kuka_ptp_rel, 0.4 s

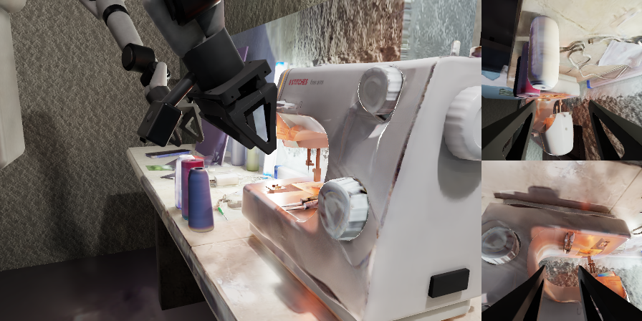R joints -86 74 -112 -94 -88 -11 2, 380 -359 191, 53 11 -84, -20 98 1, 39. L joints -73 44 -107 -109 -110 -2 -11, 359 17 144, 42 -56 -72, 80 60 0, 66. Camera 225 -769 256, 30 93 -20, 95 -31 0

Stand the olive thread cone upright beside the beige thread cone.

R: GRIP(39.9)
L: PTP_REL {A1 -0.09, A2 0.01, A3 0.16, A4 0.18, A5 0.02, A6 -0.29, A7 0.56}
L: GRIP(67.5)
